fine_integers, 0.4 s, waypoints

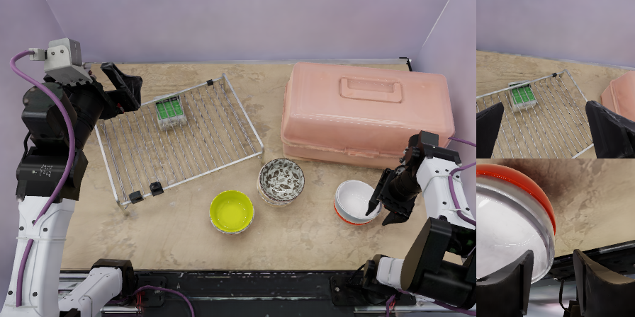R 169 -329 83, 3 11 -99, -53 -84 -11, 41. L 332 256 408, 98 -15 -13, -11 -95 29, 88. Camera -148 5 966, 48 2 -88, 0 -100 -2
16933,-32877,8305,-29117,8305,-39,4091,33170,25635,40763,21589,1593,18501,8800

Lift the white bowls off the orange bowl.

18092,-33103,7254,-29127,8367,-681,3981,33171,25635,40774,21585,1593,18504,8800
